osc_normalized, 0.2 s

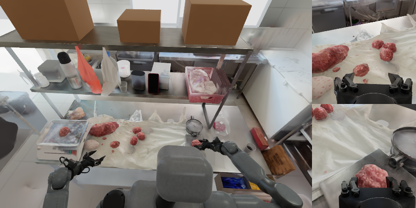R 496 -289 49, 46 55 -69, 77 -64 0, 62. L 302 439 192, 76 -33 -56, -40 -92 -1, 83. Camera -116 35 1145, 70 2 -72, 5 -100 1

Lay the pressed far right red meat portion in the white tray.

[0.000, -0.003, 0.021, 0.007, -0.008, -0.002, -0.12, 0.000, 0.000, 0.000, 0.000, 0.000, 0.000, -0.88]
